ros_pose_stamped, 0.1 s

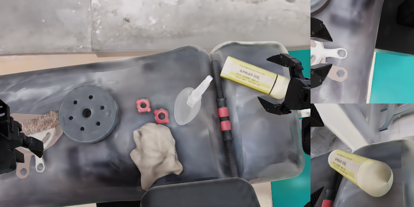R 392 -296 106, 58 41 -71, -81 21 -54, 108. L 247 391 75, -27 -10 -96, -16 99 -6, 45. Camera 147 43 1085, 20 -2 -98, -12 -99 0
right_pose: {position: {x: 0.3922, y: -0.2963, z: 0.1056}, orientation: {x: -0.626, y: 0.680, z: -0.048, w: 0.379}}
right_gripper: {position: 0.1078}
left_pose: {position: {x: 0.2472, y: 0.3911, z: 0.0753}, orientation: {x: 0.074, y: -0.986, z: 0.041, w: 0.143}}
left_gripper: {position: 0.0452}

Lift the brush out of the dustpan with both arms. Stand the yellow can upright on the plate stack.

right_pose: {position: {x: 0.3865, y: -0.3233, z: 0.0773}, orientation: {x: -0.561, y: 0.753, z: 0.019, w: 0.345}}
left_pose: {position: {x: 0.2471, y: 0.3912, z: 0.0753}, orientation: {x: 0.074, y: -0.986, z: 0.041, w: 0.143}}
left_gripper: {position: 0.0442}
